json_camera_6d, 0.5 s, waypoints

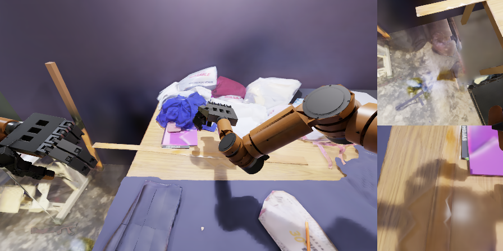R 72 5 823, -42 71 57, -61 26 -75, 61, tips -95 -73 150, -111 -134 154, -87 -154 152, -37 -90 43, -19 -109 35. L -411 145 544, 6 81 58, 92 -27 28, 101, tips -97 62 158, -140 167 148, -116 190 146, -37 91 42, -18 109 35. Base. Camera 601, 0 -80 -60
{"right": {"position": [0.072, 0.005, 0.823], "rotation": [0.679, 0.660, -0.321, -0.606, 0.256, -0.754], "gripper": 0.061, "thumb": [-0.095, -0.073, 0.150], "index": [-0.111, -0.134, 0.154], "middle": [-0.087, -0.154, 0.152], "ring": [-0.037, -0.090, 0.043], "little": [-0.019, -0.109, 0.035]}, "left": {"position": [-0.411, 0.145, 0.544], "rotation": [-0.385, -0.522, 0.761, 0.921, -0.268, 0.282], "gripper": 0.101, "thumb": [-0.097, 0.062, 0.158], "index": [-0.140, 0.167, 0.148], "middle": [-0.116, 0.190, 0.146], "ring": [-0.037, 0.091, 0.042], "little": [-0.018, 0.109, 0.035]}, "base": [0.000, 0.000, 0.000]}

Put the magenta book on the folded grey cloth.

{"right": {"position": [0.072, 0.005, 0.823], "rotation": [0.679, 0.660, -0.320, -0.605, 0.258, -0.753], "gripper": 0.060, "thumb": [-0.095, -0.072, 0.150], "index": [-0.111, -0.134, 0.154], "middle": [-0.088, -0.154, 0.152], "ring": [-0.037, -0.090, 0.043], "little": [-0.019, -0.109, 0.035]}, "left": {"position": [-0.302, 0.023, 0.620], "rotation": [-0.665, -0.162, 0.729, 0.645, -0.618, 0.450], "gripper": 0.100, "thumb": [-0.098, 0.062, 0.159], "index": [-0.140, 0.167, 0.147], "middle": [-0.116, 0.190, 0.146], "ring": [-0.037, 0.091, 0.043], "little": [-0.018, 0.109, 0.035]}, "base": [0.000, 0.000, 0.000]}
